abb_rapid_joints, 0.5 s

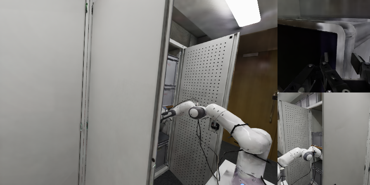R joints -5 64 6 -64 -3 168 -93, 915 -23 322, 66 1 -75, -75 -1 -66, 46. Camera -48 903 832, 80 -59 -9, -58 -81 9
MoveAbsJ [-5.0,63.7,5.5,-63.9,-2.6,168.3,-93.1], vmax, fine, tool0;
g_MoveTo 46.2;

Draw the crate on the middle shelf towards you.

MoveAbsJ [-5.0,63.2,5.3,-64.8,-2.6,168.5,-92.8], vmax, fine, tool0;
